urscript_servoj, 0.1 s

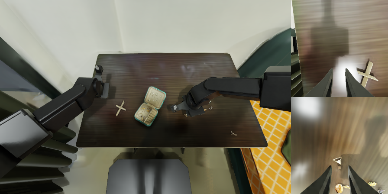R joints -56 34 101 -78 -31 39 44, 477 -189 37, 0 0 -100, 97 24 0, 29. L joints 25 -34 -50 89 46 34 -59, 558 230 88, 37 -3 -93, -8 -100 0, 21. Torso joints 21. Base. Camera 221 24 637, 50 0 -87, 0 -100 0
servoj([-0.9698, 0.5961, 1.7637, -1.3555, -0.5456, 0.6764, 0.7635]) # right
rq_move(181) # right
servoj([0.4363, -0.5906, -0.8777, 1.5479, 0.8003, 0.5997, -1.0277]) # left
rq_move(201) # left
set_torso([0.021])
set_base([0.000, 0.000, 0.0000])

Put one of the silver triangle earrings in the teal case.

servoj([-0.9628, 0.5954, 1.7674, -1.3555, -0.5400, 0.6695, 0.7638]) # right
rq_move(182) # right
rq_move(199) # left
set_base([0.000, 0.000, 0.0003])
